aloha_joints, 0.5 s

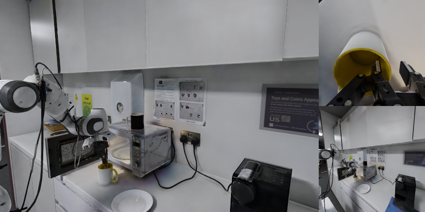R joints 2 4 9 -126 -5 133 54, 549 93 80, 7 -5 -100, 65 76 0, 36. Camera -102 -756 579, 81 57 -14, 58 -82 0
[0.036, 0.075, 0.152, -2.196, -0.092, 2.328, 0.948, 0.42]

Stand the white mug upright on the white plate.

[0.037, 0.063, 0.153, -2.214, -0.112, 2.335, 0.979, 0.41]
